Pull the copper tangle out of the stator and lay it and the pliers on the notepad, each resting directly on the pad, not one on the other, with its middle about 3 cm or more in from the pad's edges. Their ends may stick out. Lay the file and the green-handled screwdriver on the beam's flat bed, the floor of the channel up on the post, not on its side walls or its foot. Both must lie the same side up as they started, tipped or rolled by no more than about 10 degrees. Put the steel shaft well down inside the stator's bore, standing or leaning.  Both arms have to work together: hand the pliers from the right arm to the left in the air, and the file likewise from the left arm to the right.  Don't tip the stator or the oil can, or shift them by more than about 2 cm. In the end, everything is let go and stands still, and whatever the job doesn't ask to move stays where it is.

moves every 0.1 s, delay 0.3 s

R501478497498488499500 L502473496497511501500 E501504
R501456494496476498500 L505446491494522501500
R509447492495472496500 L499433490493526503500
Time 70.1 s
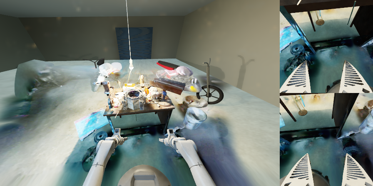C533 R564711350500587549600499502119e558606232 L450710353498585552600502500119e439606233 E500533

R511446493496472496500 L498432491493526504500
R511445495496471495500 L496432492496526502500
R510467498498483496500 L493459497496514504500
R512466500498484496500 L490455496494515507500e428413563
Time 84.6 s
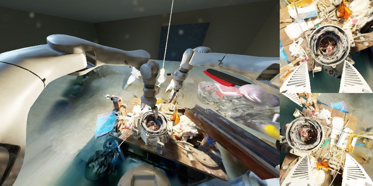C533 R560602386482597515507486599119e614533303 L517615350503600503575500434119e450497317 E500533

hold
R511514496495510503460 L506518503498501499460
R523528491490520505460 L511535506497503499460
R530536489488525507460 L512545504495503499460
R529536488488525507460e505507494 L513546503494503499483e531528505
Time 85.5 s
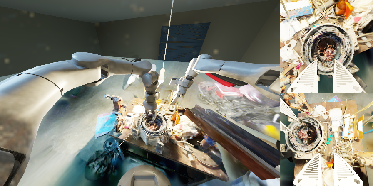C533 R570614382477597506537503593042e616537301 L521630354505600498573495432056e458509320 E500533

R506545491492513504500 L501502497
R500547492494510503500 Le507490497
R490550494497505502500e490520502 Le509487496
R485552495498502501500e488522503 L504496503
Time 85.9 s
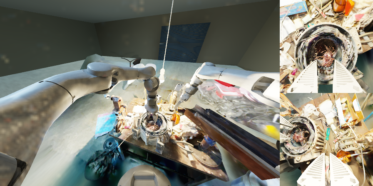C533 R580630379470595501563519575013e615543300 L525640355505600495570492429056e467517320 E500533

R481552497
R478553497 L498502499
R484533496 L498502499e507492497
R491512496 Le507492497
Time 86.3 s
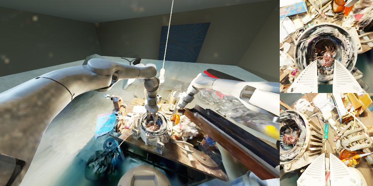C533 R578649378469595500568522570013e611551301 L525640355505600495570493429056e469514319 E500533

R496501500 L503497502
R496500501
R496500501
R498500500
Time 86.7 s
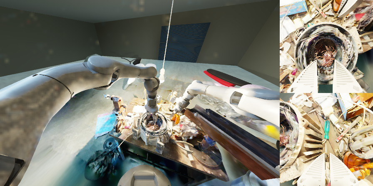C533 R574660377469595499568523570013e607557301 L525640355505600495570493429056e470513319 E500533

hold
hold
hold
hold
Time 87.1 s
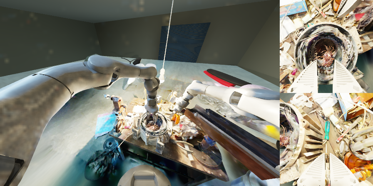C533 R573660378468595499568523570013e607557302 L525641355505600495570493429056e471512318 E500533

R495513499 L500514498494504498500
R490526499 L501528496488509497500
R488534497 L498538488488507499500e546535485
R487534497 L501542486491505500500e542535484
R487532496499500501500 L503540487495503500500e531533486
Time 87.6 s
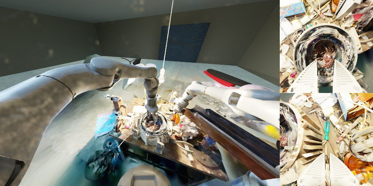C533 R573662378468595500568523570013e606558302 L526641356507600493568490427056e472514318 E500533

R488530497 L505537486
R500500500 L500500500 B500500500
R500500500 L500500500
R498498499 L499503502
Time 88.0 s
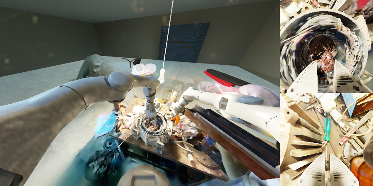C533 R568673377467594499568524569013e600565302 L525657352507598482563482425056e486526314 E500533

L499506499
R502499501 L498502501
R502500501 L498501502
L498501502
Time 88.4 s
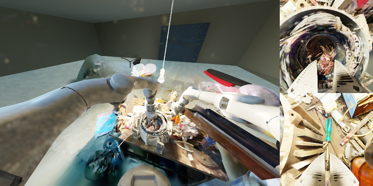C533 R567673377467594499568525569013e601564302 L526658352508598482563481425056e487528313 E500533

L498502501
L498501500
hold
hold
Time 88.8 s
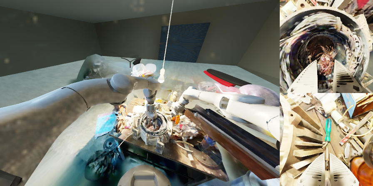C533 R568673377467594499568524569013e601564302 L526658352507598482563481425056e487528313 E500533

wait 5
R500502501
R499504502
R498506503
R497507504500499499500
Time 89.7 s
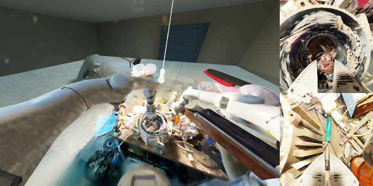C533 R568673377467594499568525569013e600564303 L526658352507598482563482425056e487528313 E500533

R498505502
R497502501
R499502500
R500502500
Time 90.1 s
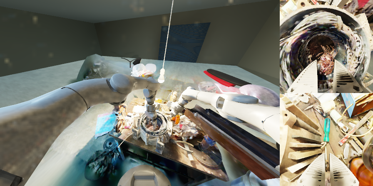C533 R568674378468595499568524569013e598565304 L526658352507598482563482424056e487528313 E500533

R500502500
R500502500
hold
hold
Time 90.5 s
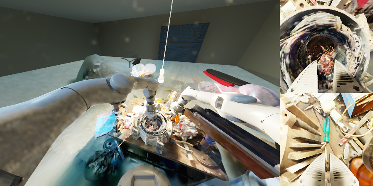C533 R567674379468595499568524569013e597565304 L526658352507598482563482425056e487528313 E500533

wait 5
R504490500 L501507499
R508478500 L501513499
R511470501 L501517498501499501500
R511470502 L502517497
R511470502 L502512496
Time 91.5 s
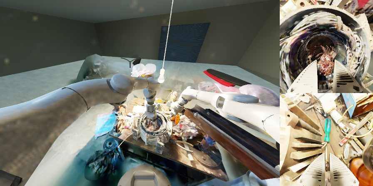C533 R568672378468595498568524570013e599564304 L526659352507598482563481425056e487529313 E500533

R511469502 L500509498
R508481502 L499505500500500500460
R504493502 L499503500500500500460
L498503502500500500460
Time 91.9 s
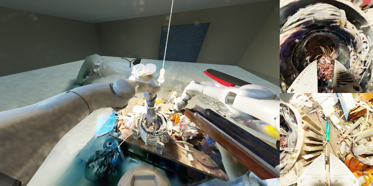C533 R572661378468595498568524570013e604558303 L526664351507598483564482425056e489532311 E500533

L498503502501500500460
L498503502501500501460
L498502502e503502499
L498502502
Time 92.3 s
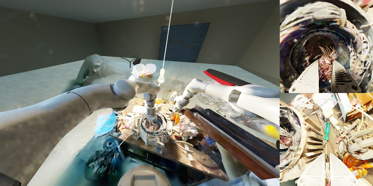C533 R573657379468595499568524570013e606556303 L527664350508598482564481426046e489533311 E500533

L498503502
L498503502
L498502502
L498502502
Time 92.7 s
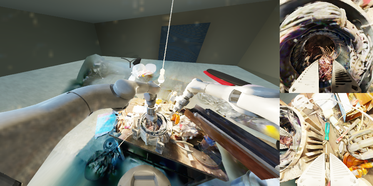C533 R573657379468595499568524570013e606556303 L527665351507598482564482426046e489533311 E500533

L498502502
L498502502
L498502502
L498502502
L498502502
L498502502
L498502502
L498502502
L498502502
R491493506502501500519 L498493503
R483485513503502500519 L497483504
R477479516503503501510 L496471505503501500490e469471518
R475478516503503500500 L496465506505501500490e459465520
R475478516503502500500 L492460509507500500490
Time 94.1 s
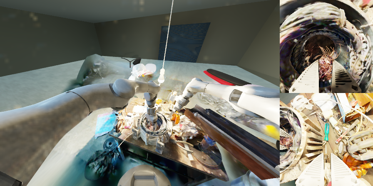C533 R572656380469595500569522569026e606555303 L527663351507598483564482425046e487531312 E500533

R475479515503502501500 L493459507507500500490
R475479516503502501500 L494457509508501500490e471459503
R475479515503502500500 L496456509509501499490e477455498
R474478516503503500500 L494455514510501498490
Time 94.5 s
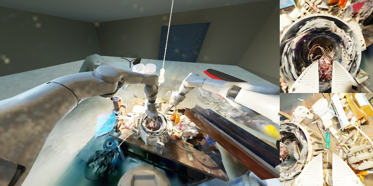C533 R564647386470595506571519567031e604553306 L526649352507599490563488424046e473518318 E500533

R474479515503503500500 L492457516509501497490
R483488508 L488461519509501496490
R491496501e501493502 L485464522508501495490
R496499500e504492501 L477468529508502493490
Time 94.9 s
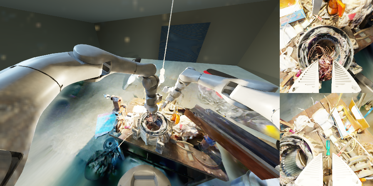C533 R556640392471595511574515566031e600552309 L524635354508600500562495422046e463505318 E500533

R500497505 L473472533508503491490
R499498503 L469475534508503490490
L468476535507502489490
L480486521504501493490
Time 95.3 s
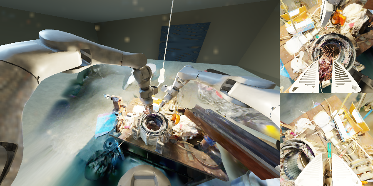C533 R552637394471595512575515565031e598549311 L517619364516598512559500419046e445495316 E500533

L492495507
hold
L500500502
L501500502
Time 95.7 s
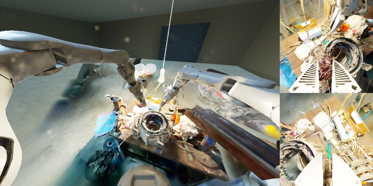C533 R552637394471595513575514565031e598549311 L507612374527594519557501418046e427495312 E500533

hold
hold
hold
hold
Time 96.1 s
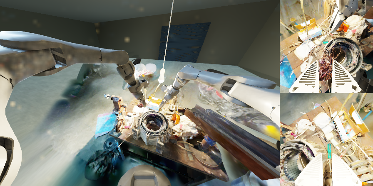C533 R552637394470595513575515565031e598549311 L507612374528594519557500418045e427495312 E500533

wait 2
R510499497 L509500498 B502504505
R520499493500502500500 L518500496500502500490 B504508511
R525500491500503500500 L523501493499503500490 B506512515
R525500489500503501500 L523501493499503500490 B507515518
R526501489500503500500 L524501492499503500490 B508516519
R526501489500503500500 L524501492499503500490 B508517520
